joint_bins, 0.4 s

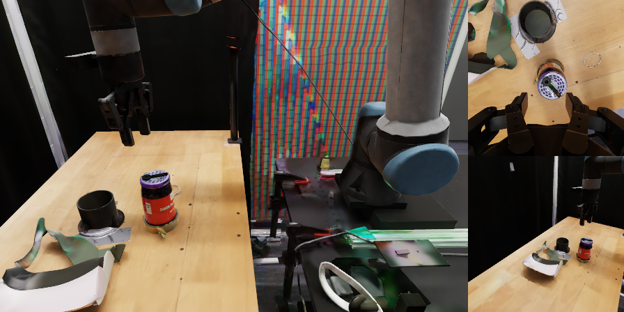R joints -182 -78 97 -106 -89 12, 548 114 241, -6 1 -100, -26 -97 0, 50. Camera 329 656 471, 3 -89 -46, -100 -4 0

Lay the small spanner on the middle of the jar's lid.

128 128 128 128 128 128 149
